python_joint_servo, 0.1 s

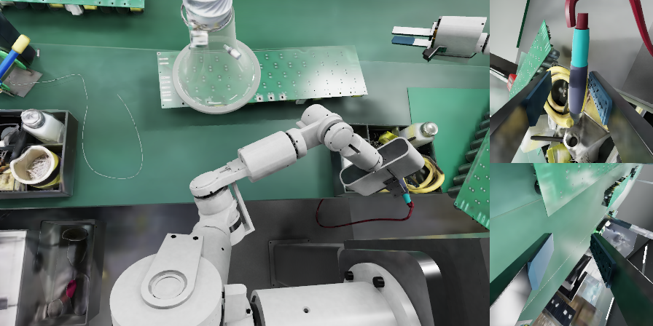R joints -7 66 -22 -62 -11 -20 -12, 615 -179 172, 44 75 -49, -5 57 82, 40. L joints 51 101 -23 -70 108 -54 -68, 205 -157 118, -23 -80 -55, -33 60 -73, 41. Camera 94 369 809, 25 -16 -96, -5 -99 15
right.servo_j([-0.124, 1.152, -0.390, -1.084, -0.191, -0.346, -0.217])
right.gripper.move(0.040)
left.servo_j([0.891, 1.765, -0.393, -1.225, 1.877, -0.934, -1.184])
left.gripper.move(0.041)

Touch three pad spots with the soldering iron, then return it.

left.servo_j([0.892, 1.769, -0.392, -1.214, 1.872, -0.930, -1.173])
left.gripper.move(0.039)
